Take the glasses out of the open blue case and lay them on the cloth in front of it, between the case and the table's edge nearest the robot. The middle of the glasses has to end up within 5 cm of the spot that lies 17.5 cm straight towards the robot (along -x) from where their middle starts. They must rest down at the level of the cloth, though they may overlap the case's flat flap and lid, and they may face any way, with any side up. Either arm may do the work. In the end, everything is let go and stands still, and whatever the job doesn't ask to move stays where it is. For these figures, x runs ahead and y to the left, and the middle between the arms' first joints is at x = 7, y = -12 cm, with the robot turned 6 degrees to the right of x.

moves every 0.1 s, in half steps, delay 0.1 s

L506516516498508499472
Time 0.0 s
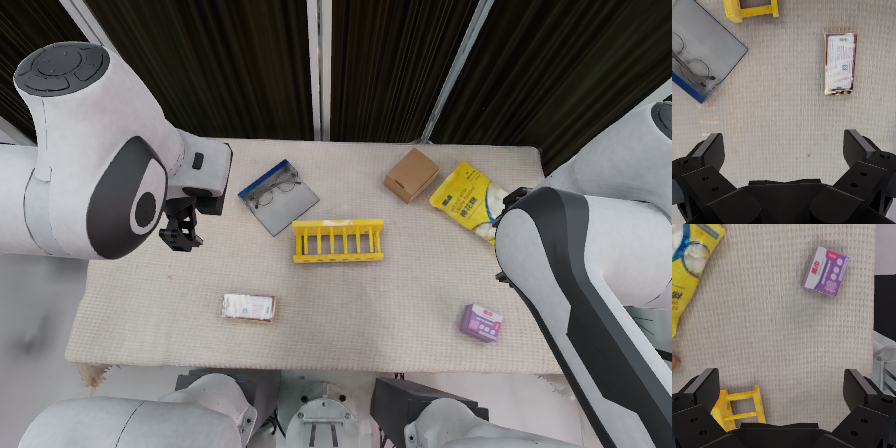C570 R574644291497600496489496401085e565556177 L450642306502600500493500400085e440557188

L509534533499516497472
L518562558497530497473
L527588578494540493489
L533616594488550492500
L538632607486554492500
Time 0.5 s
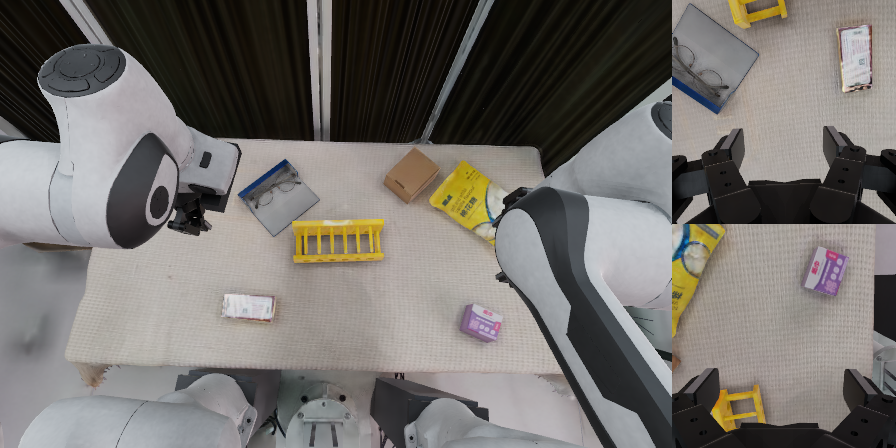C570 R574644291497600496489496401085e565556177 L452648312503600502479503402057e439554196

L539640614484558491500
L542644617485558489500
L539648614485558489500
L536650610487558490500
L532652600489556491500
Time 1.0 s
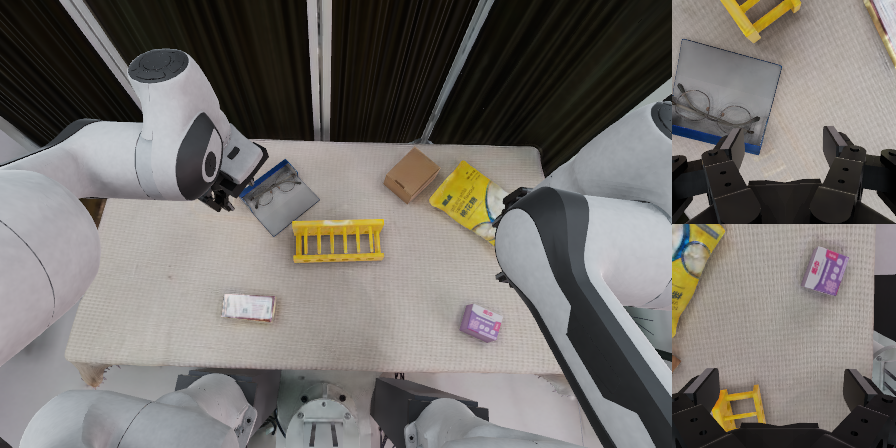C570 R574644291497600496489496401085e565556177 L458671330507600495445499417057e442549230

L530652590491556491500
L525640571493548492500
L521626556493542492500
L519600537495532491500
L517576525497526492500
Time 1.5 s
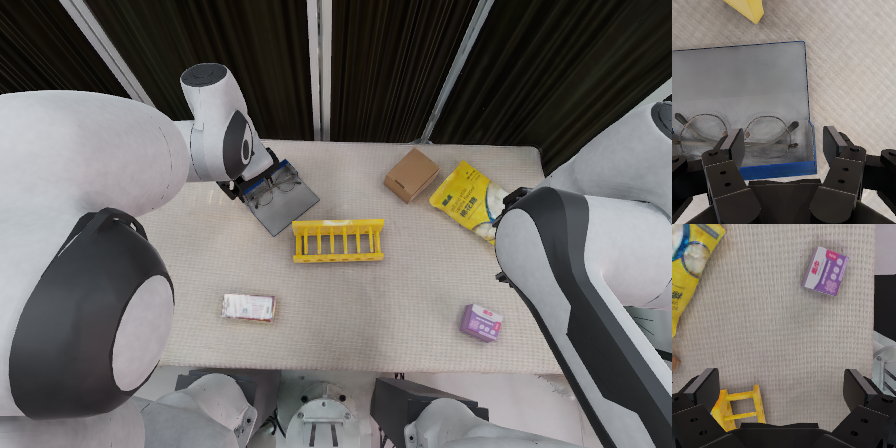C570 R574644291497600496489496401085e565556177 L461696342507599487421498439057e449557259

L512546516499516493500
L510524511498508495500
L507510510498502495500
L507506508
L506508505
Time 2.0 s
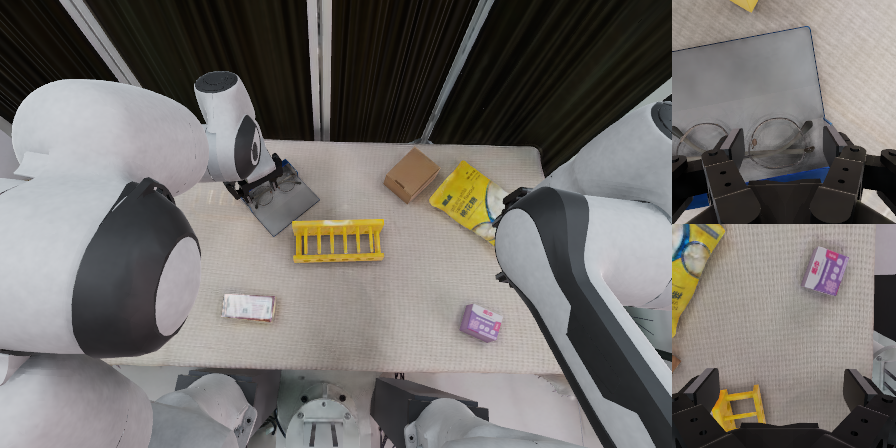C570 R574644291497600496489496401085e565556177 L462703344507599486416498445057e451561267

L506508501
L506510501
L504508500
L502506501
hold
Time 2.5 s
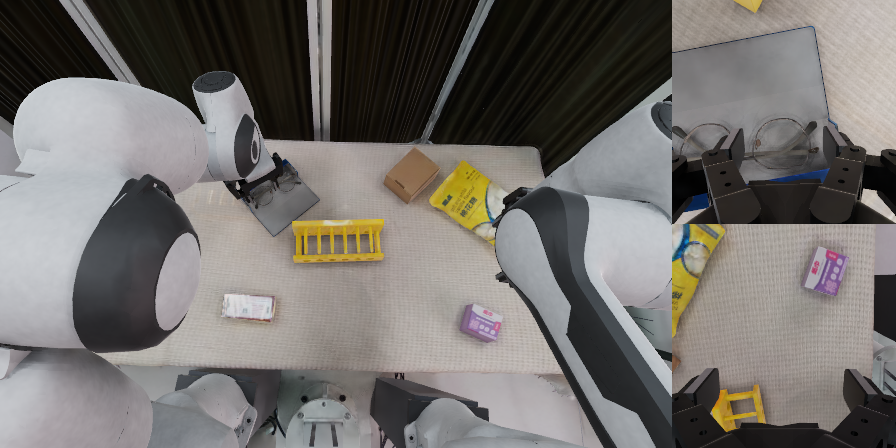C570 R574644291497600496489496401085e565556177 L463703345509598485416499445057e451561268

hold
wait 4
L500508500
L500518500
L500528500
L499534502
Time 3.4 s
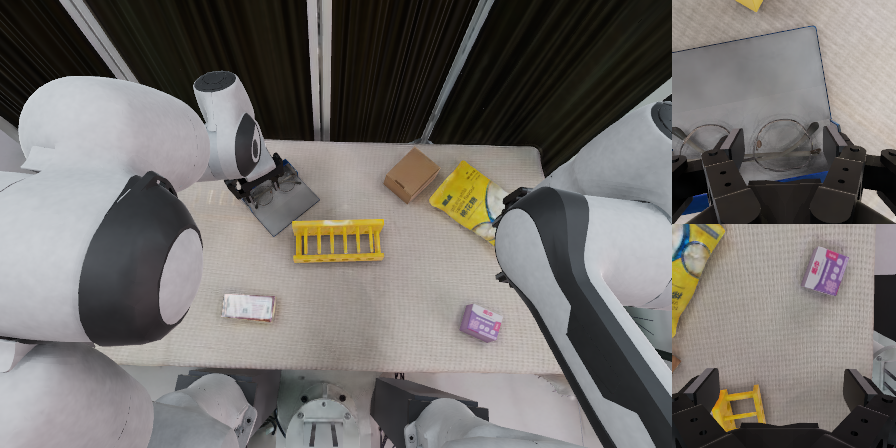C570 R574644291497600496489496401085e565556177 L463704345509598484416499445057e451562269

L500536504
L500532509
L500528511
L500526511
L500524511
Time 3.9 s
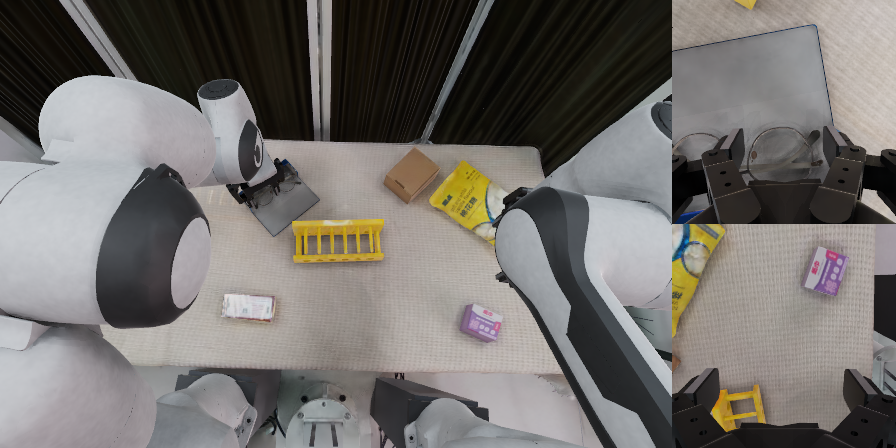C570 R574644291497600496489496401085e565556177 L463709344509598483416498446057e452564272

L500522509
L500520509
L499516508
L499512508
L499508508
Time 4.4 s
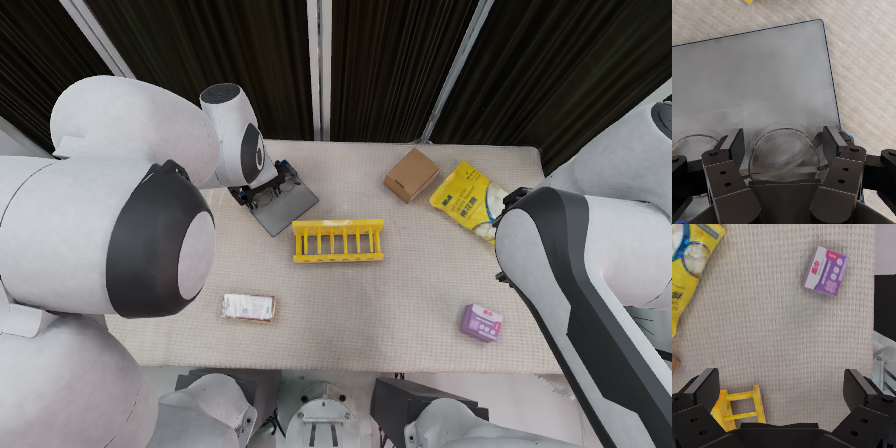C570 R574644291497600496489496401085e565556177 L463712344509598483416498446057e452566273

L499506508
L499506508
L499506506
L498506504
L500504500
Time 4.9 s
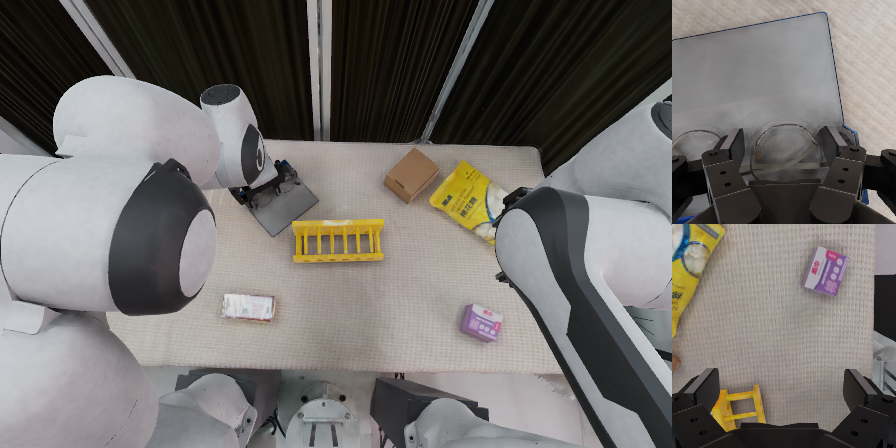C570 R574644291497600496489496401085e565556177 L463712345509598484416499446057e452566274

hold
hold
L500500500502502501460
L501500498502502501460
L501500498500502500460
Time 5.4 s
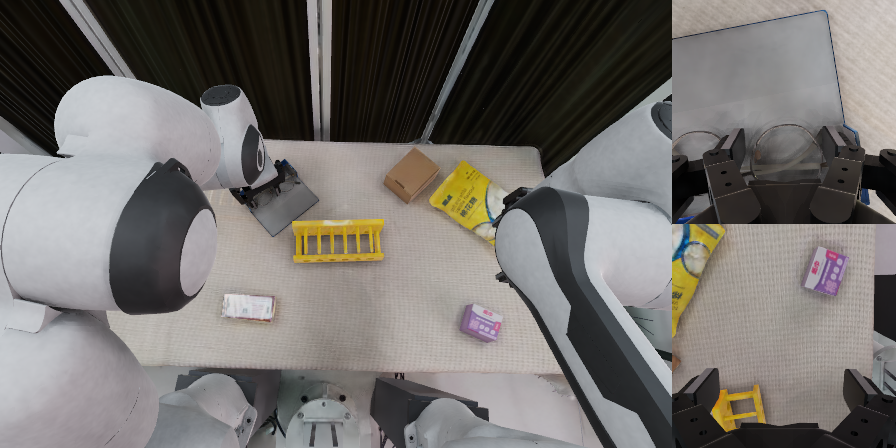C570 R574644291497600496489496401085e565556177 L463713345509598485416499446051e452566274

L500500496500500500460
L496494489500500500460
L495490482500500500460
L494474475
L494460469
L497444463
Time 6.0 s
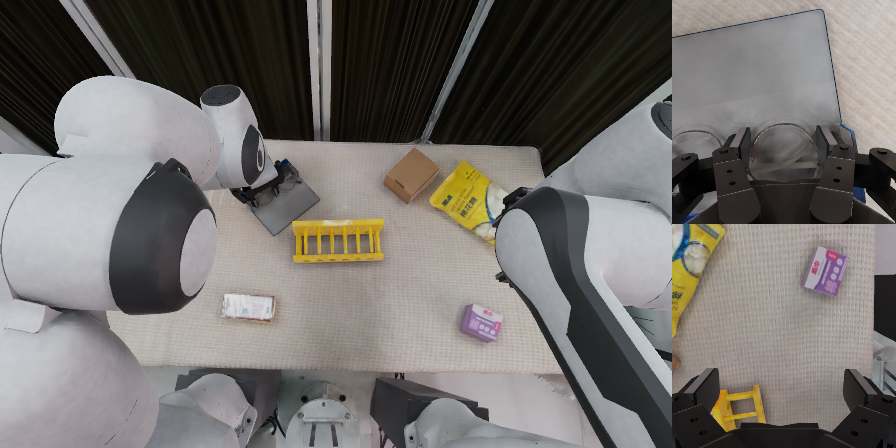C570 R574644291497600496489496401085e565556177 L463712345509598485416500446047e452566274

L500428461
L500434465
L500444467
L498460471
L498472475
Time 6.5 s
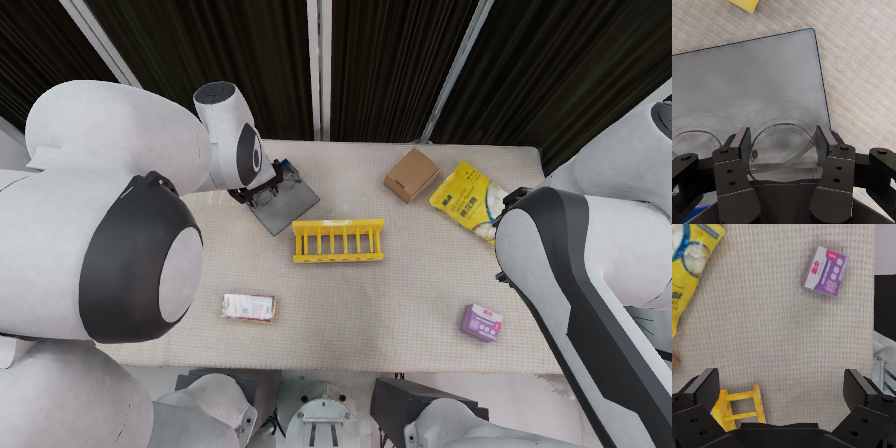C570 R574644291497600496489496401085e565556177 L463707343510599487416501446047e451562269

L497476477
L498478479
L497478481
L497480488
L497486492
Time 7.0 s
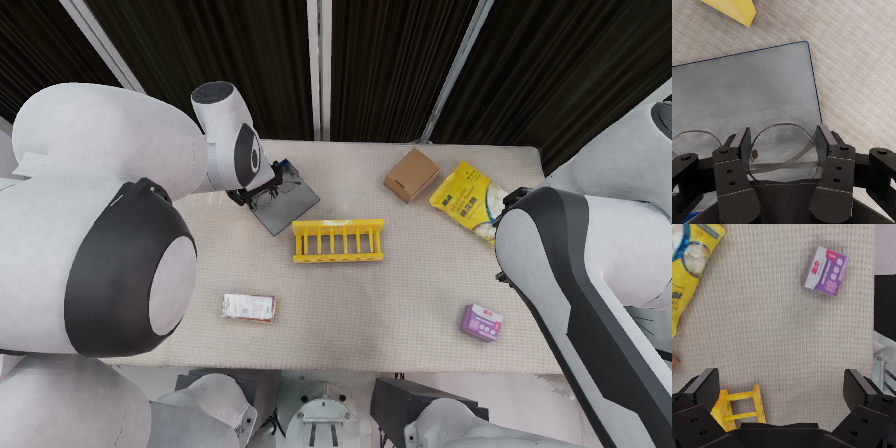C570 R574644291497600496489496401085e565556177 L463705341510598485416501446047e450561267

L497494497
hold
L497506503
L497508503
L496506505
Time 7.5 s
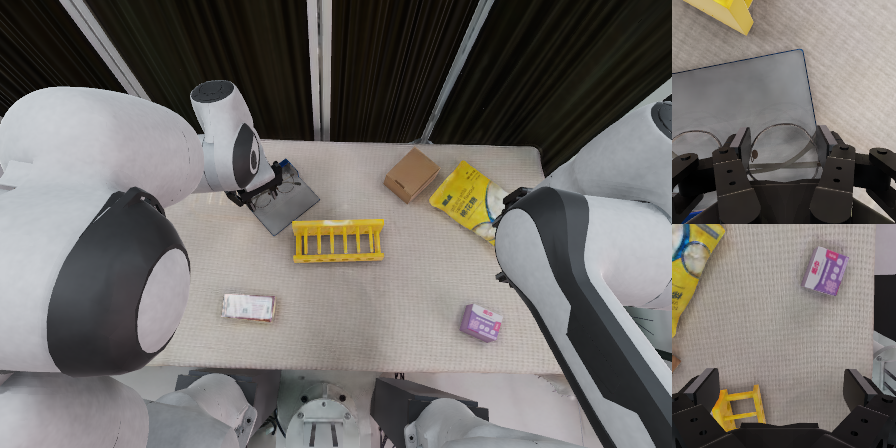C570 R574644291497600496489496401085e565556177 L463703339509598485416500446047e450559264

L498506505
L498506505
L500506504
L500506504
L500506504
L500506504
L500506504
L502504505
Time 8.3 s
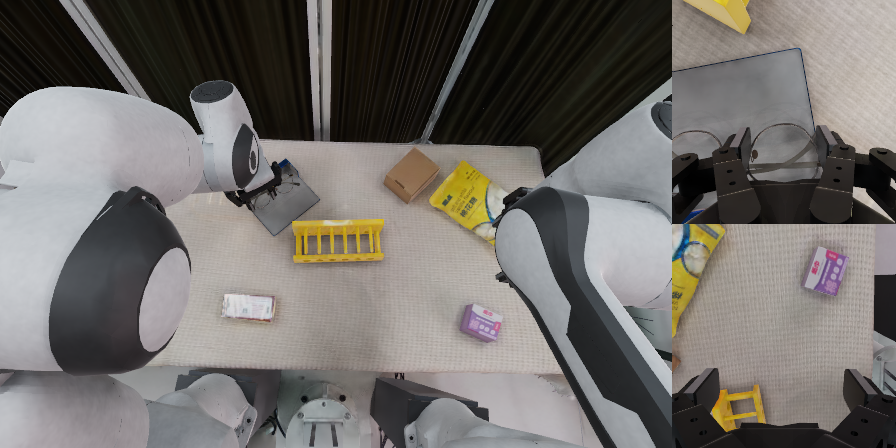C570 R574644291497600496489496401085e565556177 L463703339509598485416500446047e450559264

L501502507
L501500507
L501500507
L500500504
hold
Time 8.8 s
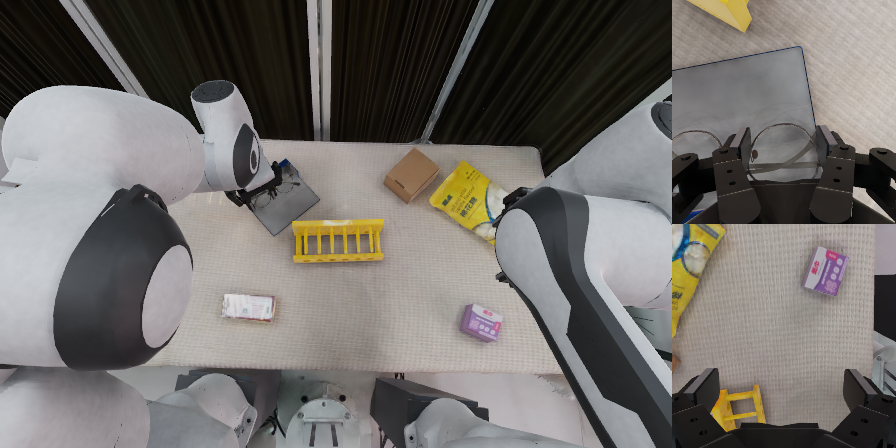C570 R574644291497600496489496401085e565556177 L463703340509598485416500446047e450560265

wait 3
L491498481500496500490
L482496461500492500490
L475494434500488500490
L471490408501484498490
L475482410501484498490
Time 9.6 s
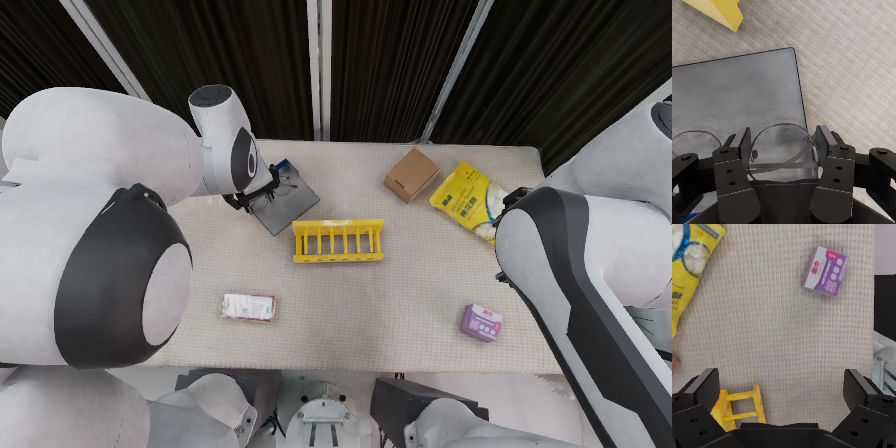C570 R574644291497600496489496401085e565556177 L461705337508598484418498443047e450559264

L481474400503482497490
L487470393504480495490
L490470395504480495490
L495476388504480495490
L499482385503478493490
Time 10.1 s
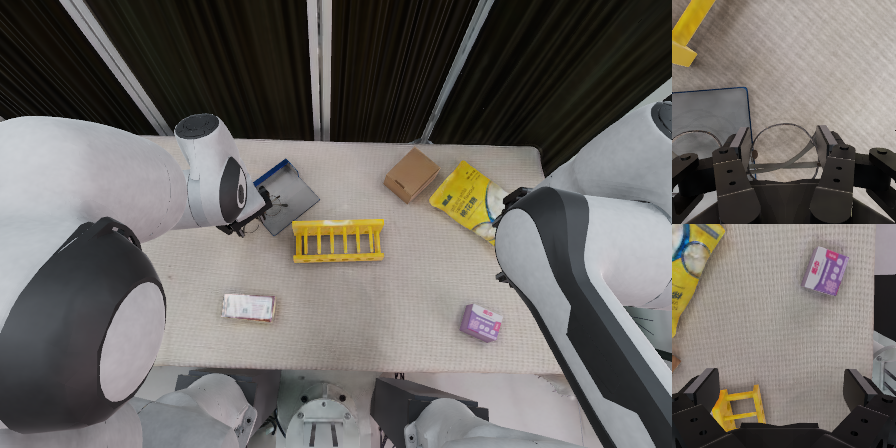C570 R574644291497600496489496401085e565556177 L457705322508599485423497437047e448555256

L502486393503478493490
L506496399504480495490
L511502411504482495490
L516506424504484495490
L518504436504486495490
